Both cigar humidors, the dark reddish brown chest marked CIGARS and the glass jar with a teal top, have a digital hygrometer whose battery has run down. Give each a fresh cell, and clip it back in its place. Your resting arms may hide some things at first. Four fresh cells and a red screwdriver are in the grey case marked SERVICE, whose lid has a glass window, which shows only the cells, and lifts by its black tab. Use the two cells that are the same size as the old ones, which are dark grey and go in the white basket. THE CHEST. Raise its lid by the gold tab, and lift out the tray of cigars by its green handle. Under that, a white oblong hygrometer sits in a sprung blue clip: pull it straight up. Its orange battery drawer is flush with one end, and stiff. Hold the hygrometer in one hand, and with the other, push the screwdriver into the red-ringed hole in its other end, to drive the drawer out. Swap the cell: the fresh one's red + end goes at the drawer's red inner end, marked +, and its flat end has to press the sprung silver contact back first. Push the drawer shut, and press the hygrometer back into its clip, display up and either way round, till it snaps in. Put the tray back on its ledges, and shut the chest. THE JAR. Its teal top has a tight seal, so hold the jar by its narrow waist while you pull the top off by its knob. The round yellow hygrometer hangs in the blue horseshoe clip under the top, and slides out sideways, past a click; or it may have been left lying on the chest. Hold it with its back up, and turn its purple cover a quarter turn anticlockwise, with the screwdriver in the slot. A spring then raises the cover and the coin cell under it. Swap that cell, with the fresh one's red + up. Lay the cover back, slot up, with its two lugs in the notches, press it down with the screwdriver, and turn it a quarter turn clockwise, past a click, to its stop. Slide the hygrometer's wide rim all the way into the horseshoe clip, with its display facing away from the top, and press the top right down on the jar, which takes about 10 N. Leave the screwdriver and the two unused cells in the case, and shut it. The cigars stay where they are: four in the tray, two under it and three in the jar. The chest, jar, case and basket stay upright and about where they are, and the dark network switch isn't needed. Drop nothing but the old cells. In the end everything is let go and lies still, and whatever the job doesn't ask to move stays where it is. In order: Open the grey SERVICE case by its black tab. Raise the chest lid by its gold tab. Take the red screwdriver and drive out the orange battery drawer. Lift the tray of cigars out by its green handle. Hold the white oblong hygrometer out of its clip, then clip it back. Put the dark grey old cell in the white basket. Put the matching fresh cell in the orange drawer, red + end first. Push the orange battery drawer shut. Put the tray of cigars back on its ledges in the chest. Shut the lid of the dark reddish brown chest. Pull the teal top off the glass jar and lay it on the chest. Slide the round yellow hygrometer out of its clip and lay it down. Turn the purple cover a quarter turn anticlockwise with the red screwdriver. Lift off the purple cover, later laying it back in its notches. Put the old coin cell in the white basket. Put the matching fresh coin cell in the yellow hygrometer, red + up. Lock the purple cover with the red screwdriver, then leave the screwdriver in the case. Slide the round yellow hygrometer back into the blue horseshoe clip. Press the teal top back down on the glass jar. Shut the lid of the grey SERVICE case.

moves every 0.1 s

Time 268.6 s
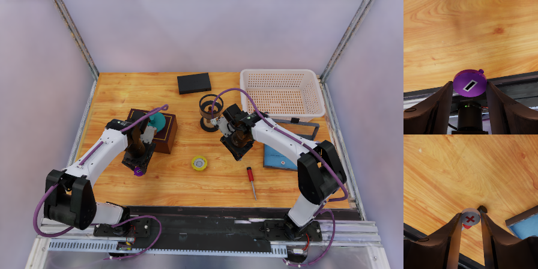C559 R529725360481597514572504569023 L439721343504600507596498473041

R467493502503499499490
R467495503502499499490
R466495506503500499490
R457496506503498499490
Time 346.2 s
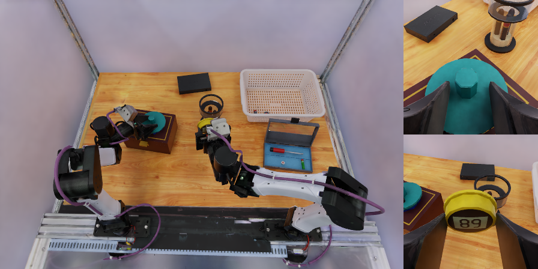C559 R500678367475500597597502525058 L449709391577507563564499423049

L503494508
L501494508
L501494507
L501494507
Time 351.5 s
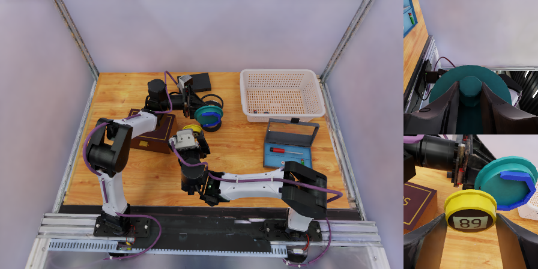C559 R488679362493498600598483507058 L505682385600498504498400502024

L498502496
hold
hold
hold
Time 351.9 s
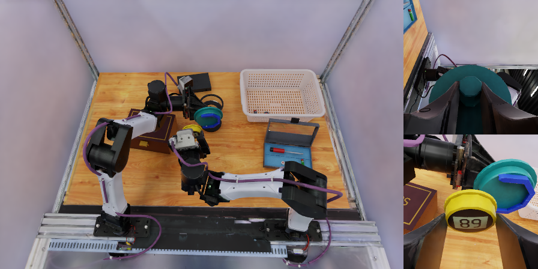C559 R488679362493498600598483507058 L504682384600498503498400503024

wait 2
R501501507498499496490
R501502513497498492490
R501503517497497491490
R500503516497496492490
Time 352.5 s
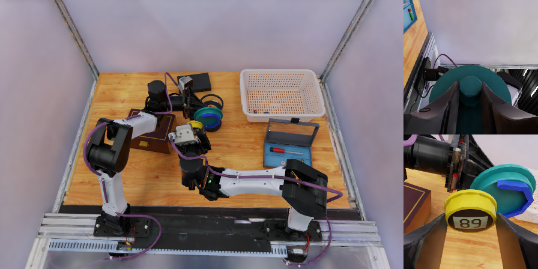C559 R489680366494500600597477506058 L504682384600498503498400503024

R498503512498496495490
R497501510499496497490
R496499510499497500490
R497499511500497500490
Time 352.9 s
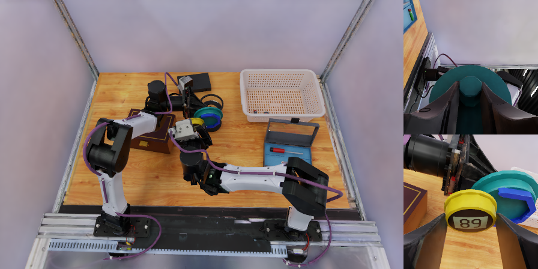C559 R489681369493502600596474508058 L504682384600498503498400503024

R496500507
R496501504
R499501501
R503500500
R507500501
R511500501
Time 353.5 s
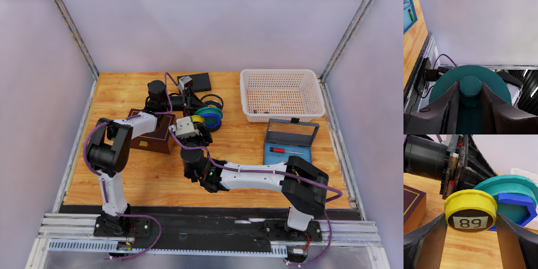C559 R490681372492502600596474508058 L504682384600498503498400503024

R514500501
R517499501
R519497501
R520496501 L500499498
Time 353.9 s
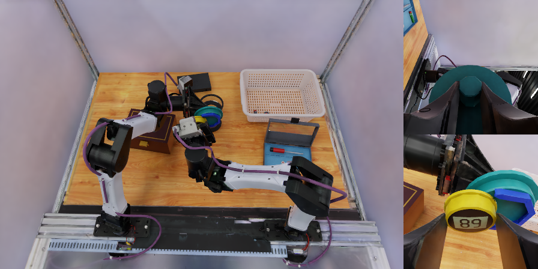C559 R492682372490503599595472511058 L505682385600498504498400503024

R521495501 L500499498
R521495501 L500499498
R521495501 L500499498
R521495501 L500499498
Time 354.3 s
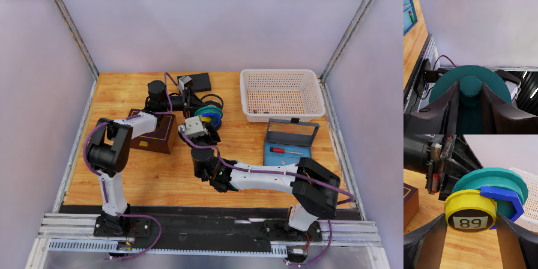C559 R496681372489503599596473511058 L505682385600498504498400503024

R522496501 L500499498
R523498500 L499499498
R524499500 L499499498
R527499500
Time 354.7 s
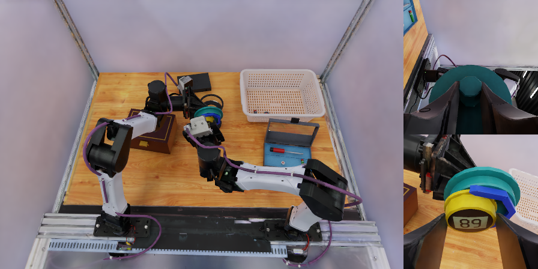C559 R498681372486502599595474514058 L505682384600498504498400503024

R529499501500503501490
R532499502500504500490
R531499503500506500490
R527500503500506499490
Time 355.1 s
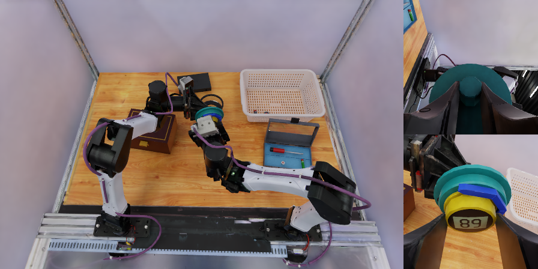C559 R502681372485503599596475515058 L505682384600498503498400503024

R515500500500505499490
R509500499500505499490
R506500498500505499490
R503500498500505500490
R501500498500505500490
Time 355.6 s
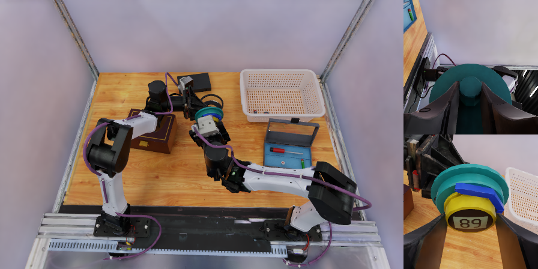C559 R503680372486503599596475515058 L505682384600498503498400503024

R498500497500505500490
R498499497500504499490
R500500497500504499490
R502499498500503500490 L503500500
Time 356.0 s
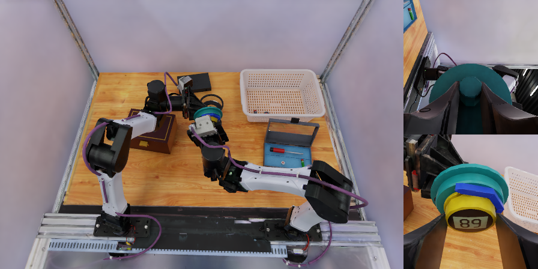C559 R502680372488503599596475512058 L504682384600498503498400503024

R502500498 L503500500
R502500498 L502500501
R502500498
R502500499
R503500499 L501500501
R502500499 L501500502
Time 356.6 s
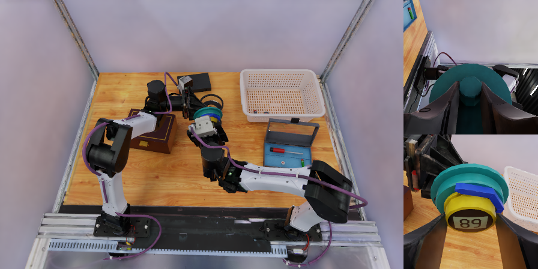C559 R502680372489503599596475512058 L504682384600498502498400503024

R503500500 L501500502
R502500500 L501501503
R502500501 L501501503
L501500503
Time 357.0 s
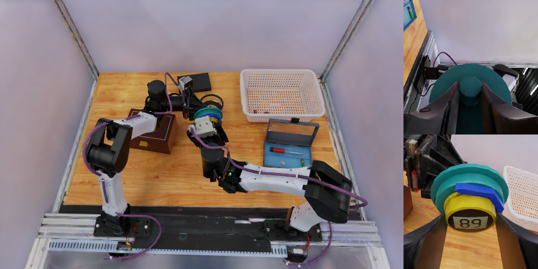C559 R502680372489503599596474511058 L504682383600498502498400503024

L500500503
L500500503
L500500502
L500500502
L500501502
L500500502
L500500502
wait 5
R500500499500500500519
R500500499500500500519
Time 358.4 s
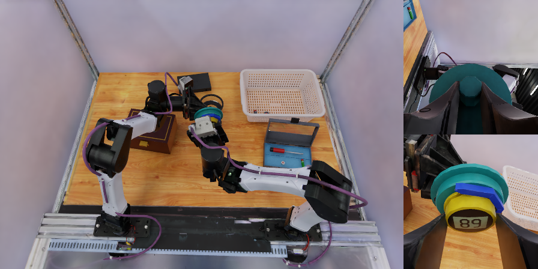C559 R502680372491502600596475510066 L504682384600498502498400503024

R500500499500500499518
R497500499
R496500490500497499500 L500500498
R497500483500496500500 L500500497
